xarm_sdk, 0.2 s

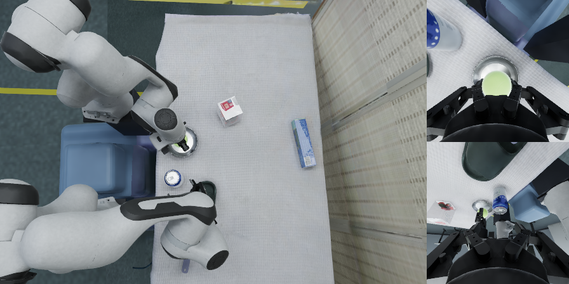R 306 -134 201, -39 59 -71, -84 -55 0, 85. L 282 74 49, 1 1 -100, -58 81 0, 59. Camera 426 -173 1243, 0 19 -98, 100 -1 -1
right.set_servo_cartesian([306.5, -133.7, 200.7, 179.8, 45.0, -56.9])
right.set_gripper_position(847)
left.set_servo_cartesian([281.9, 74.4, 48.9, 179.9, 0.9, -144.6])
left.set_gripper_position(591)

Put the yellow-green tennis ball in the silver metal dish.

right.set_servo_cartesian([306.5, -133.8, 200.6, 179.9, 45.0, -56.9])
right.set_gripper_position(845)
left.set_servo_cartesian([286.7, 73.5, 35.6, 179.7, 0.1, -144.1])
left.set_gripper_position(257)
